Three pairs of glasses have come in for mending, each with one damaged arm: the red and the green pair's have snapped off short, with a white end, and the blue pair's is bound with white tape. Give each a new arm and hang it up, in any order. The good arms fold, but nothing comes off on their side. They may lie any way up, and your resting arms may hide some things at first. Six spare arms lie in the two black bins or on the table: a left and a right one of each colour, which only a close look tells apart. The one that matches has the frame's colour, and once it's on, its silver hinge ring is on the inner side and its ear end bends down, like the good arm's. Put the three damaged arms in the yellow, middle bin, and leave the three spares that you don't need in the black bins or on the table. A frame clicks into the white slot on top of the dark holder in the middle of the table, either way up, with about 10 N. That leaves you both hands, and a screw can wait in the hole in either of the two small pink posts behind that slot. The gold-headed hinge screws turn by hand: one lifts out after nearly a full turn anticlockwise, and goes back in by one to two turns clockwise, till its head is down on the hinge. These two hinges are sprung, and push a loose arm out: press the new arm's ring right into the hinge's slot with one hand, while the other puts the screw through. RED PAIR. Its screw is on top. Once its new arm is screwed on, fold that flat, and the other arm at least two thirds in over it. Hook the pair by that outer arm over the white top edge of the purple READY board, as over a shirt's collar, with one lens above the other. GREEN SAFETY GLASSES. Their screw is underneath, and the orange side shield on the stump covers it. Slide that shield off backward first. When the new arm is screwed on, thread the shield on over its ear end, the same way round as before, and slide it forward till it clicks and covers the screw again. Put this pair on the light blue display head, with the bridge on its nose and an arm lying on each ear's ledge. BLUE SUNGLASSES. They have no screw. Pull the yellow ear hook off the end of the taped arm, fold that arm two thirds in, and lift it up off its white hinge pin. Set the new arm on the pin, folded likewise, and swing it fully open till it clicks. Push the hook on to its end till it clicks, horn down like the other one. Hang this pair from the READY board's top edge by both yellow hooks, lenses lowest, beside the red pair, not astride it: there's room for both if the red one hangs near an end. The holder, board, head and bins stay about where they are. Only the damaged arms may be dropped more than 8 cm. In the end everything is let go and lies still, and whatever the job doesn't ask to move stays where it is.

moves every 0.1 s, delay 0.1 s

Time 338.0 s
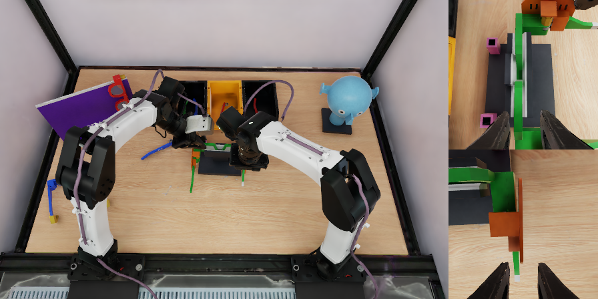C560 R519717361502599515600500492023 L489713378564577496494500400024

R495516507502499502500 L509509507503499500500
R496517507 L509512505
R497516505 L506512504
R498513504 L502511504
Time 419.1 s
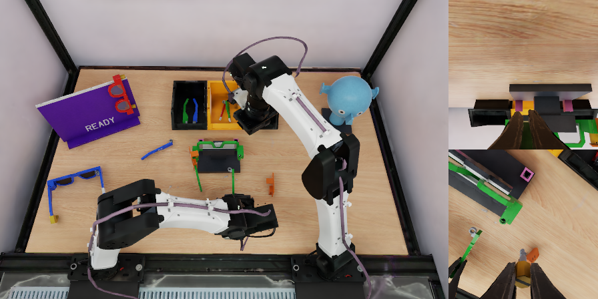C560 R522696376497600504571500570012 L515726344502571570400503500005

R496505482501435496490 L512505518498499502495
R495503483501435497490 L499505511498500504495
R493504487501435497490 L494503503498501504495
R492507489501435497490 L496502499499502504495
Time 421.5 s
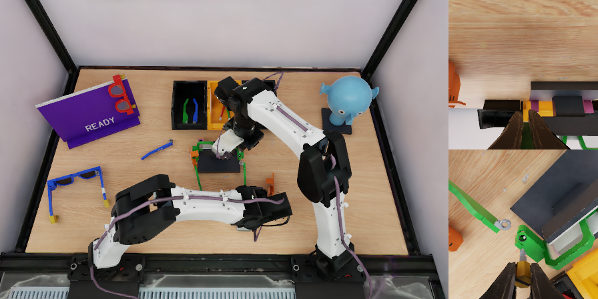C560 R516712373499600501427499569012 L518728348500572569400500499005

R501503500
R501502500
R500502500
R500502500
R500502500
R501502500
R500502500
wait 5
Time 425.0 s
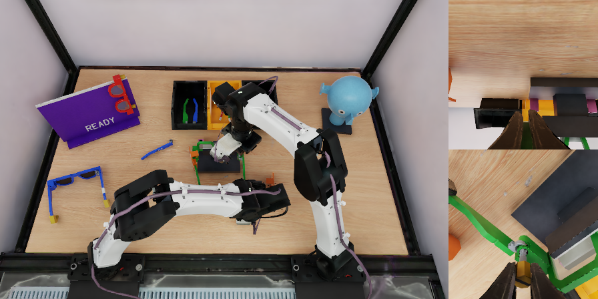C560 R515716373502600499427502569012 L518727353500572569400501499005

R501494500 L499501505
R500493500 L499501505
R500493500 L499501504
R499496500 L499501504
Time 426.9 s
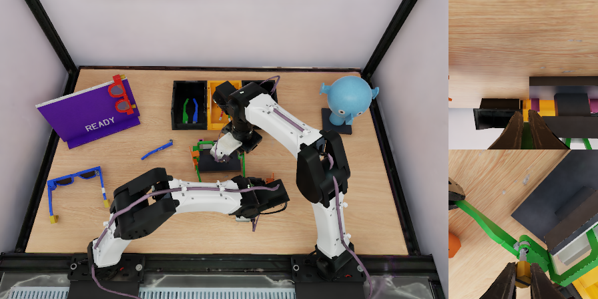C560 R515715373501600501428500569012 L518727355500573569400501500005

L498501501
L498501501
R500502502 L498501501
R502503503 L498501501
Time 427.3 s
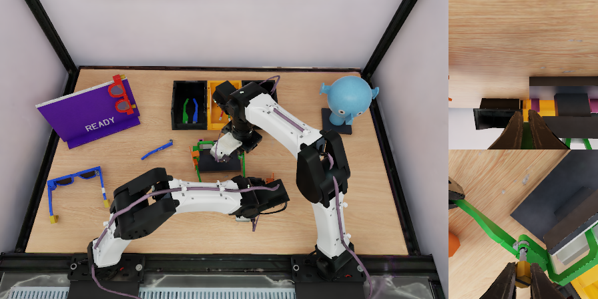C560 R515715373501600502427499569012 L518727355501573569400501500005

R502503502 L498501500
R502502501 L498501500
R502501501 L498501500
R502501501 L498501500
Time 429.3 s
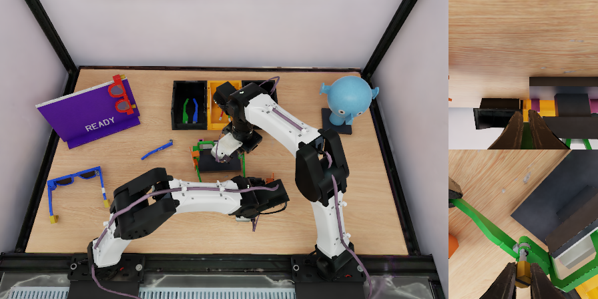C560 R516716374501600501427501569012 L518728355501573569400501500005

R501516502 L498500500
R501516502 L498500500
R501516502 L498500500
R501515502 L498500500
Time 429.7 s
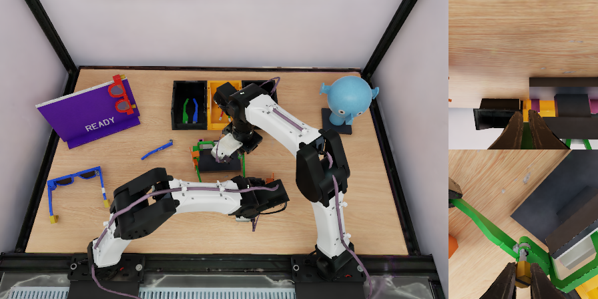C560 R516717374501600501427500569012 L518728355501573569400501500005

R501515502 L498500500
R501515502 L498500500
R501515502 L498500500
R501515502 L498500500
R501515502 L498500500
R501512502 L498500500
R501508502502501500490 L498500500
R501504503 L498499500
R501501503503501500490 L498500500
R501501503503501500490 L498500500
R501501502 L498500500
R501501502 L498500500
R501501502 L498500500
R501501502
R501501502 L498499500
R500501502 L498500500
R500501502 L498500500
R500501502
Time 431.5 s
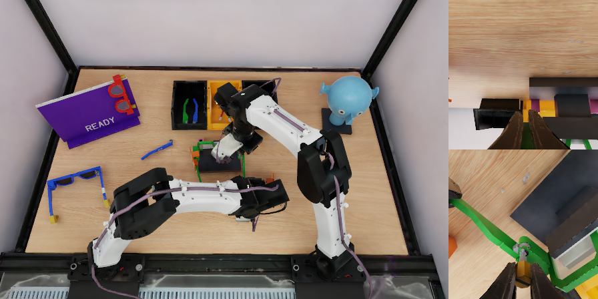C560 R516717374500600502427499569012 L518728355501573569400501500005

R500501502
R500501502 L498499500
R500501502
hold
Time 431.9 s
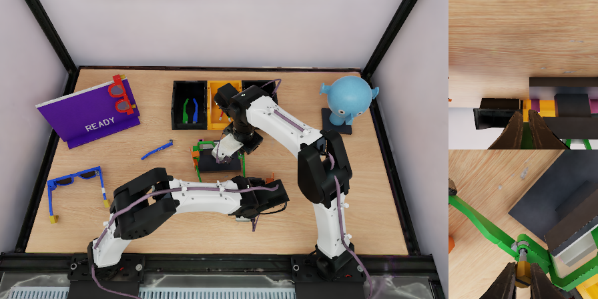C560 R516717375501600504428498569012 L518728355501572569400501500005

R498498498
R498500498 L498500500
R498502498
R498503499
R499505499
R499506498
R499508498
R499507498
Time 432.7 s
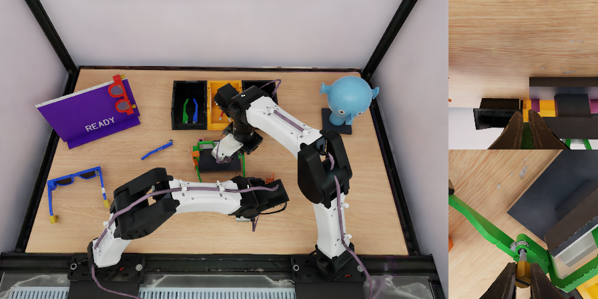C560 R516718375501600505428498569012 L518728355501572569400501500005

R500506500
R500506501
R500507500
R499509500
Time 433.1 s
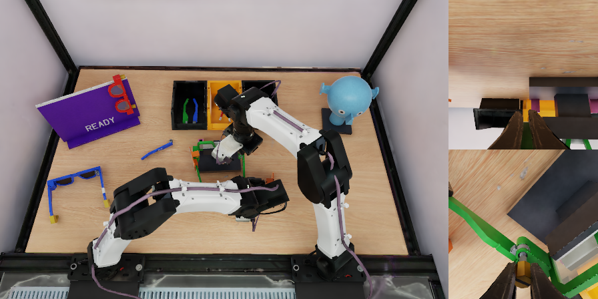C560 R516719375501600504428498569012 L518728355501572569400501500005

R499510500
R499509500
R499509500
R499509500
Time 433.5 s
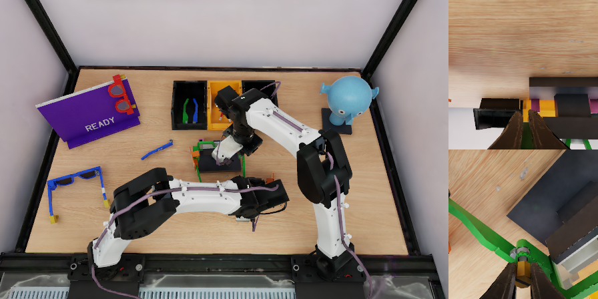C560 R516720375501600505428498569012 L518728355501572569400501500005

R499510500
R499511500
R499511500
R499511500
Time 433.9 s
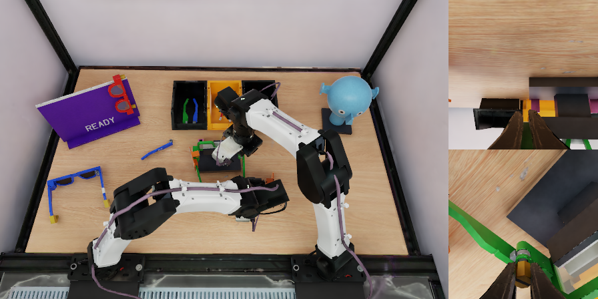C560 R516720375501600505428498569012 L518728355501572569400501500005

R499511499
R499510499
R498510499
R498509499
R498508500
R498508500
R499508501
R499508501
R499508501
R499508501
R499507501
R499507500
R500507500
R500507500
R500506500
R500506499
R500506499
R499506499
R499505499
R499505499
R499505499
R499504500
R499504500
R499504501
R499504501
R499503502
R499503502
R499503502
R499503503
R499503503
R500502502
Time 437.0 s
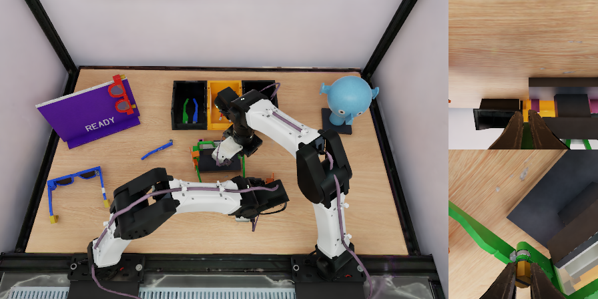C560 R516721375501600504428498569012 L518728355501573569400501500005

R500502502
R500502502
R501501502
R501501501
hold
hold
R501501500
hold
R500501499
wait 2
R499500499
hold
R498500499
R498500500
R498500500
R498499500
R498499501
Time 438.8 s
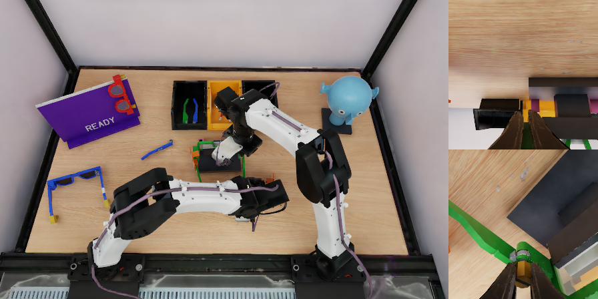C560 R516721375501600504428498569012 L518728355501573569400501500005

R498499501
R498499502
R498498502
R499498502
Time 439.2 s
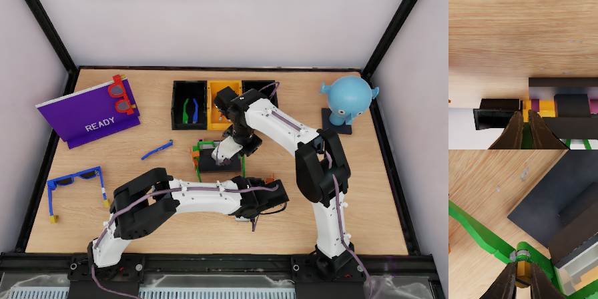C560 R516721375502600503428499569012 L518728355501573569400501500005

R499498502
R499498502
R500498502
R500498501
R500498501
R501497501
R501497500
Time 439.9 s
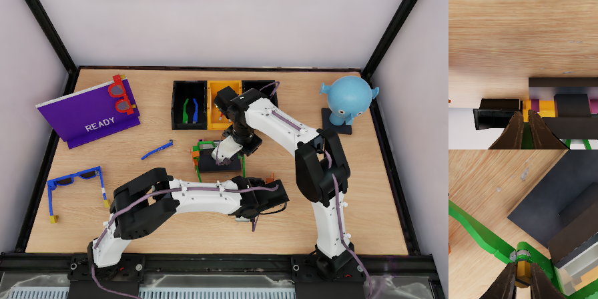C560 R516721375501600503428499569012 L518728355501573569400501500005

R501497500
R501497499
R500496499
R500496499
R500496498
R499496498
R499496498
R498496499
R498496499
R498496499
R498496500
R498496500
R498496501
R499496501
R499496502
R500497502
R500497502
R500498502
R501499502
R501500502
R501501501
R501502501
R501502500
R501503500
R501503499
R501504499
R501504499
R501505499
R500505498
R500505498
R500506499
R501506500
R501506500
R500507500
R500507501
R500507501
R501506502
R501506502
R501506502
R501506502
R501506502
R501506502
R501505502
R502504501
R502504501
R502504501
R502503500
R502503500
R502502499
R502502499
R502502499
R501502498
R501501498
R500501498
hold
R500500499
hold
R501500500
R501500501
hold
R501500502
hold
R501500502
hold
R501500501
hold
hold
R502500501
R502501501
R502501500
hold
R502501499
R502501499
R501500498
R501500498
R500500498
R500500498
R500500498
R499500498
R499499498
R498500498
R498499499
R499499500
hold
R500499501
hold
R500499501
hold
R500500500
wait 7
R499498499498522501490 L500500499
R498497498495544502490 L500500498
R498497499495564502490
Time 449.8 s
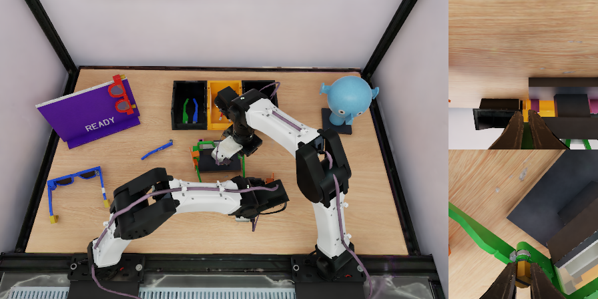C560 R516721375501600504433498574012 L518728355501573569400501500005

R498497499495575502490
R498497499496581503490 L500500498
R498497500497583503490 L500500498
R498497500497584503490
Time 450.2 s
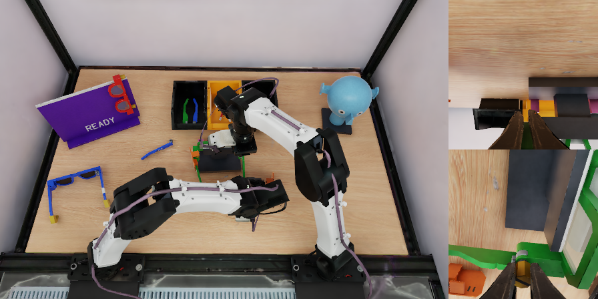C560 R516721374502600501490499600012 L518728355501572569400501500005

R498497501498585503490
R498497501498586503490
R498496502498586503490
R499497502498586502490
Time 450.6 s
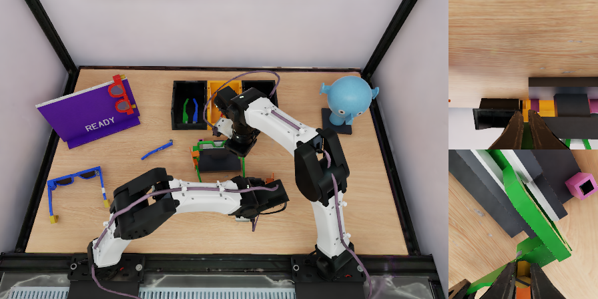C560 R516721374501600501569499572012 L518728355501572569400501500005

R499497502498586502490
R499496502499586502490
R500496503499586502490
R500496502499586502490
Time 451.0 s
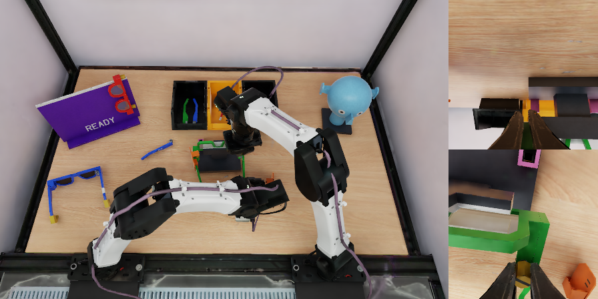C560 R515721374500600500599500513012 L518728355501572569400501500005

R500496502499586502490
R501497502498586501490
R501497502498586501490
R502496502499564501514
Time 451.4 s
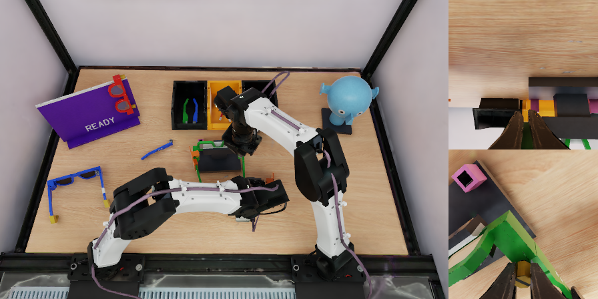C560 R514721374499600500580501440012 L518728355501572569400501499005

R502496502499542500511
R502496502499522500510
R503496501499512499500
R502496501499507499500
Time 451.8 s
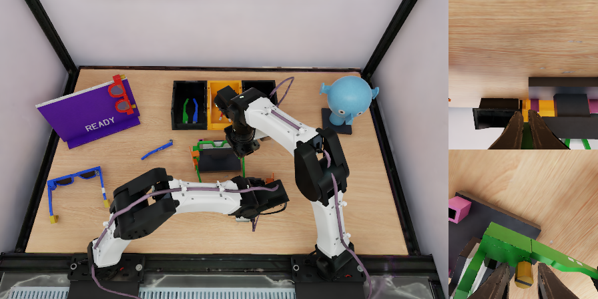C560 R514721375499600501549502413022 L518728355501572569400501499005

R502496500499504499500
R501495501500480499500
R502496499500456498500
R502497497500436497500
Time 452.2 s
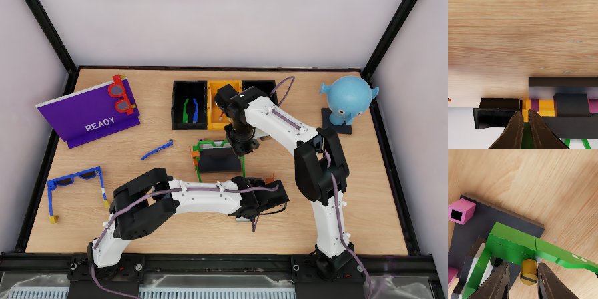C560 R514720375498600502550503413022 L518728355501572569400501499005

R502498497500424497500
R502498497500418497500
R502499497500415497500
R502499497500413497500
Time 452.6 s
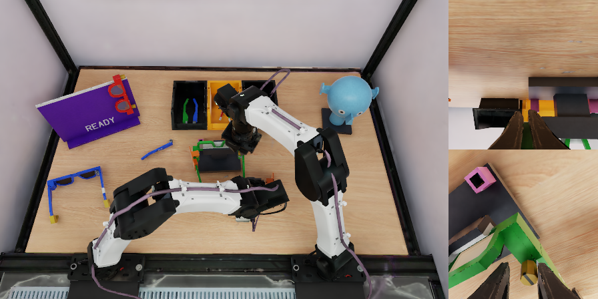C560 R514720375498600502591503459022 L518728355501572569400501499005

R502499497500413497500
R502499498500412497500
R502499498500412497500
R501499498500412498500
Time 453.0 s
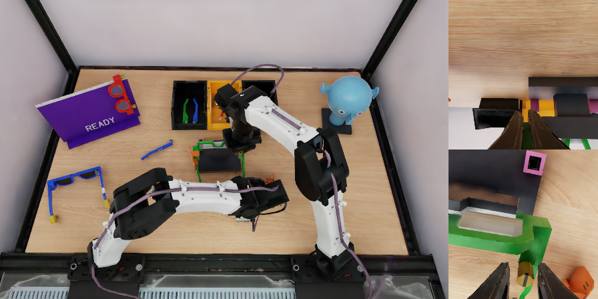C560 R514720375499600501594501534022 L518728355501572569400501499005

R501499498500412498500
R501499498501412498500
R501499498501412498500
R501499498501412498500
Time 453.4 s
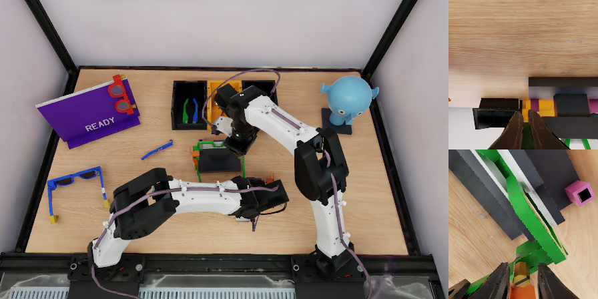C560 R515720375499600500534500594022 L518728355501572569400501499005

R501499498501412498500
R501499498501412498500
R501499498501412498500
R501499498500434498500
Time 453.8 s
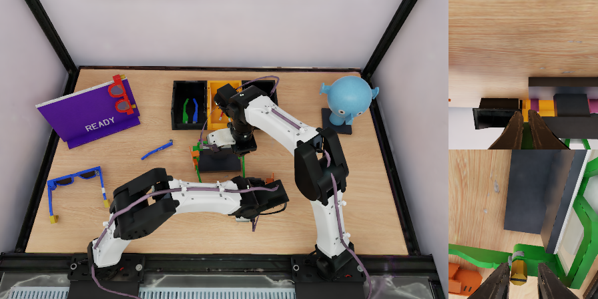C560 R515720375500600501468499595022 L518728355501572569400501499005

R501499498500456499500
R501499498499476499500
R501499498499486499500
R501499498499491499500
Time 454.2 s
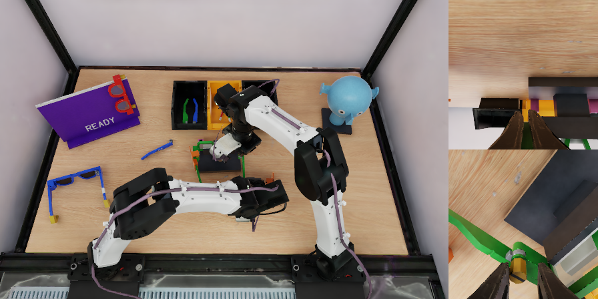C560 R515720375500600501432499574022 L518728355501572569400501499005

R501500498499494499500
R501500497499496499500
R502500497
R501500498
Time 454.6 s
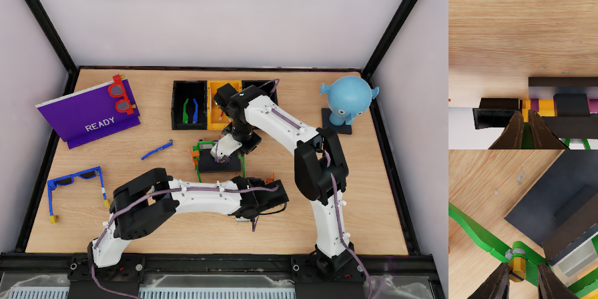C560 R515720375500600501428499569022 L518728355501572569400501499005

hold
hold
hold
hold
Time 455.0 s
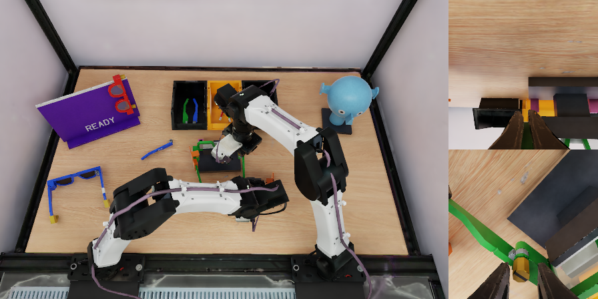C560 R516720375500600500427500569022 L518728355501572569400501499005

R500501500
R500502499
R501501499500501500486
R501501499500501500486
R500501499500501500492
R500502500
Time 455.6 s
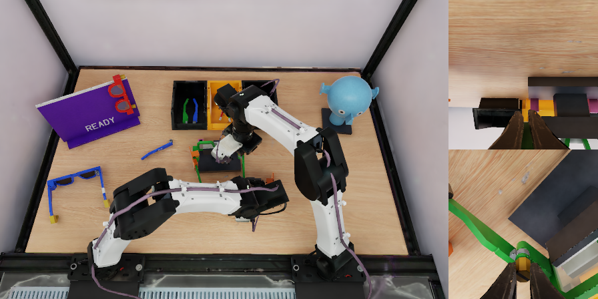C560 R516720374501600500427500569011 L518728355501572569400501499005

hold
hold
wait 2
R500502500500523501500
R500503500500546501500
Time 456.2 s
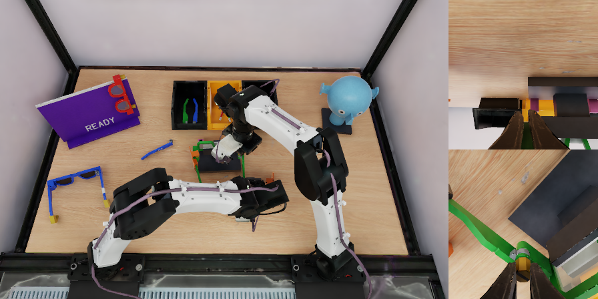C560 R516720374501600500429500570011 L518728355500572569400501499005

R500503499499566501500
R501503499499576501500
R501503499499582501500
R501503499499584501500
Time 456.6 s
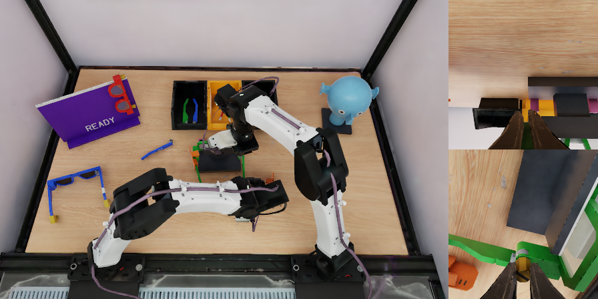C560 R516720374501600500476501597011 L518728355501572569400501499005

R501503499499586501500
R500503499499587501500
R500503499499587501500
R500503500499587501500
